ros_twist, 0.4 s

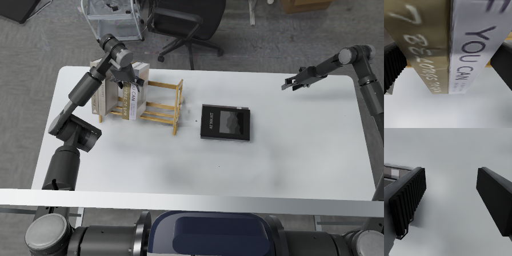R 655 -391 220, 16 22 -96, 9 -98 -20, 48. L 615 324 242, 5 -1 -100, -16 -99 0, 73. Camera 62 51 1269, 34 0 -94, 3 -100 1

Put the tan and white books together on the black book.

right_twist: {linear: {x: 0.000, y: 0.000, z: 0.000}, angular: {x: 0.00, y: 0.00, z: 0.00}}
right_gripper: {position: 0.050}
left_twist: {linear: {x: 0.018, y: -0.004, z: -0.015}, angular: {x: -0.01, y: 0.00, z: 0.00}}
left_gripper: {position: 0.068}
